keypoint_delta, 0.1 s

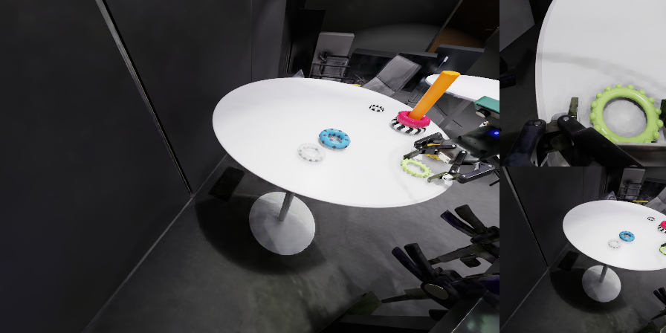R 474 317 298, -81 58 -10, -12 0 99, 80. Camera 328, 1 73 69, 100 -1 0

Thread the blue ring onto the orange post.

R500497501500500505501500496
